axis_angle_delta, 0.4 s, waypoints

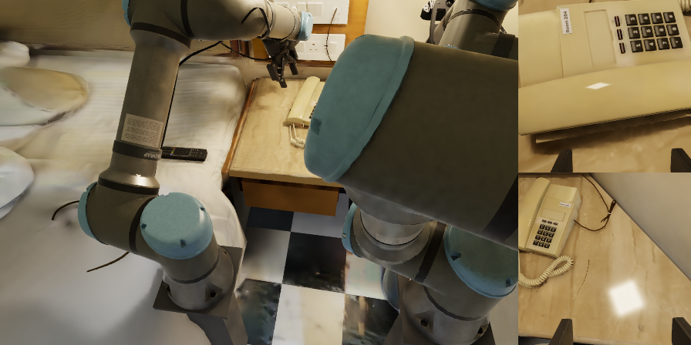R 440 -197 505, 49 12 -87, 8 -99 -9, 76. L 754 137 284, -8 -32 -94, -92 38 -5, 76. Camera -328 2 1023, 65 17 -74, 17 -98 -8

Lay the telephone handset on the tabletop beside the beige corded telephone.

right position: 0.0 0.0 0.0; rotation: -0.55 0.48 -0.69 0.3; gripper: 7.6
left position: -0.6 -1.8 -0.3; rotation: 0.17 -0.35 -0.92 27.1; gripper: 7.6
